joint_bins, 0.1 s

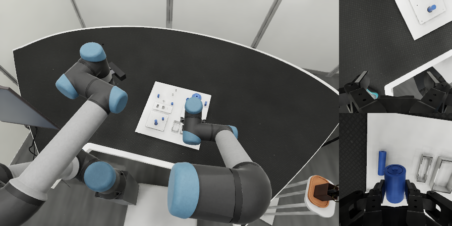R joints -181 -99 145 -145 -96 182, 341 -145 75, 14 -10 -98, 6 99 -10, 31. L joints -203 -116 117 -89 -90 17, 326 259 295, -3 2 -100, -64 -77 0, 85. Camera -124 -36 1061, 47 2 -88, 9 -100 2

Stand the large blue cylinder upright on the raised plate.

133 146 106 157 118 119 1 128 128 128 128 128 128 255
